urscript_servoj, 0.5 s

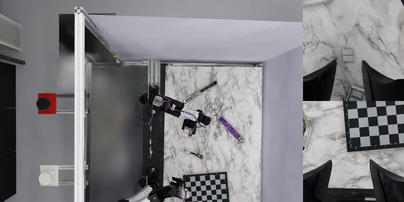R joints 26 34 43 -49 20 16, 195 -262 192, 79 1 -62, 2 -100 1, 67. L joints -21 107 61 -46 55 93, 242 88 42, -32 -74 -58, -92 40 0, 45. Camera 52 286 1995, -3 0 -100, 100 1 -3
servoj([0.4456, 0.5969, 0.7452, -0.8558, 0.3413, 0.2708]) # right
rq_move(52) # right
servoj([-0.3709, 1.8760, 1.0665, -0.8013, 0.9537, 1.6262]) # left
rq_move(119) # left

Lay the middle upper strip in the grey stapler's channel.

rq_move(50) # right
servoj([-0.3883, 1.9226, 1.0575, -0.7401, 0.9539, 1.6127]) # left
